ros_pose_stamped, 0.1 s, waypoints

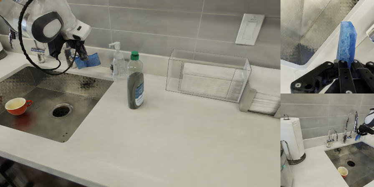R 754 -103 92, 40 -2 -91, 73 62 31, 4. Camera 72 -582 494, 76 24 -60, 30 -95 -1
pose: {position: {x: 0.7537, y: -0.1032, z: 0.0923}, orientation: {x: 0.430, y: 0.879, z: 0.081, w: 0.190}}
gripper: {position: 0.0044}

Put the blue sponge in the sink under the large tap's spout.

pose: {position: {x: 0.7013, y: -0.0658, z: 0.0743}, orientation: {x: 0.335, y: 0.922, z: 0.074, w: 0.178}}
gripper: {position: 0.0000}
